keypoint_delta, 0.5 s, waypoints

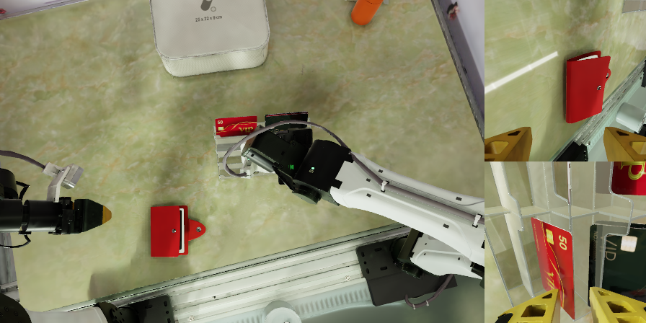R 94 713 153, -1 89 45, -8 -45 89, 19. L -287 722 11, 72 70 1, 69 -72 3, 49. Camera 808, 0 99 17, 100 0 0

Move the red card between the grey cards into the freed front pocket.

R499515501500502495500499503 L500500500503497500496503500
